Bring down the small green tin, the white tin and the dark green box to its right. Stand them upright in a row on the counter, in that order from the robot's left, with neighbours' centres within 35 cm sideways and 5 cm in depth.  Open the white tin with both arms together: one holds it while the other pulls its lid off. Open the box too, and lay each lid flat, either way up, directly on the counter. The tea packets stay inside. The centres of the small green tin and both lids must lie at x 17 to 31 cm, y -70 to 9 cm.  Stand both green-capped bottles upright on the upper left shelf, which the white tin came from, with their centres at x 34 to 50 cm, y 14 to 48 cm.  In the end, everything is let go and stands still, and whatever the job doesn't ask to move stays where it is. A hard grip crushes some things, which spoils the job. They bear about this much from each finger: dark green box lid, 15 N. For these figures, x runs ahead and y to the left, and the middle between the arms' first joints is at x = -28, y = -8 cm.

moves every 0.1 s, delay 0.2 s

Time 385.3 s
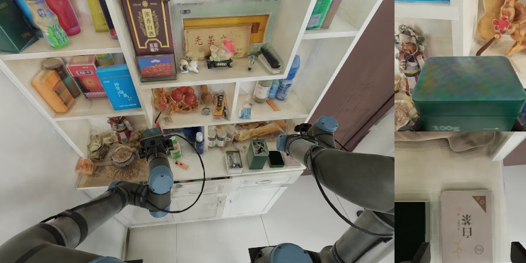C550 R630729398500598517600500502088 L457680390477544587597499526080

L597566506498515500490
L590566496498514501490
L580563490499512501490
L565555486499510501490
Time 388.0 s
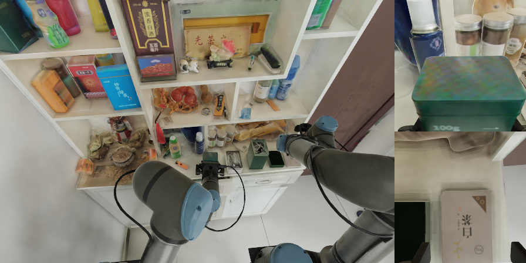C550 R630729398500598517600500502088 L513729389504547588600500495081

hold
hold
hold
hold
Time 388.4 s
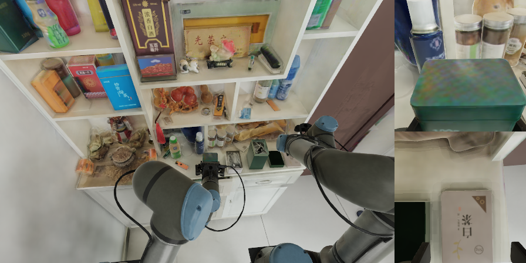C550 R630729398500598517600500502088 L513729389504547588600500495087

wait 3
L500498496
L499496491
L499493487
L499492487
L500494491
L499494491
L499493489
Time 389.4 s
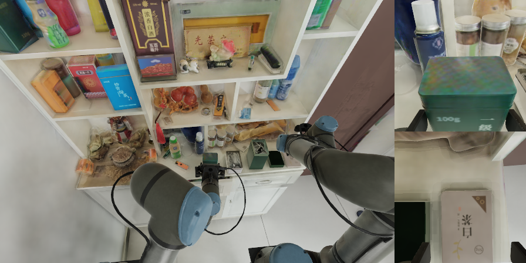C550 R630729398500598517600500502088 L513726385504547588600500495087

L499490487
L499490488
L499488490
L499488490
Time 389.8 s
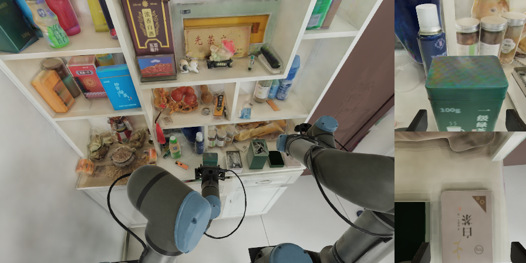C550 R630729398500598517600500502088 L513724381504547588600500495087

L500488491
L500490492
L500493495
L499497498
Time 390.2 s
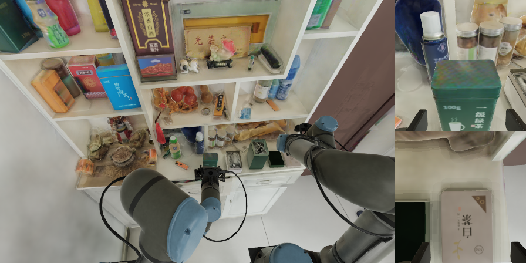C550 R630729398500598517600500502088 L512720378504547588600500495087

hold
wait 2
L473498502501498502500
L424494502502492506500
L405492500503490507500
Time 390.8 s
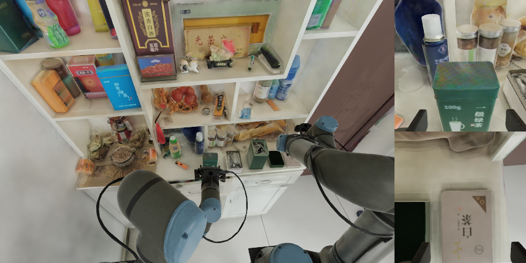C550 R630729398500598517600500502088 L511719378504547588600501495087

L440494498502493504500
L483498499
hold
hold
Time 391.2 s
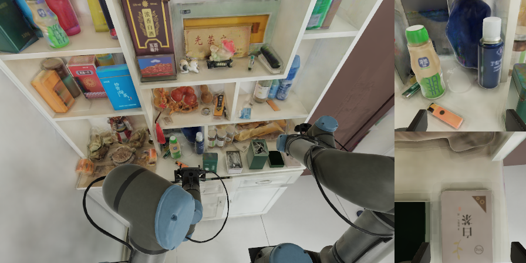C550 R630729398500598517600500502088 L487717377493545589600507504087

hold
L482491521503495498500
L445476557510485495500
L427470569513481494500
L451483542509487497500
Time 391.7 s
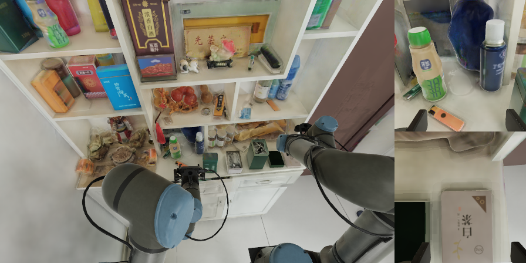C550 R630729398500598517600500502088 L480713385488541590599504512087

L485496511502496500500
L501502499
hold
hold
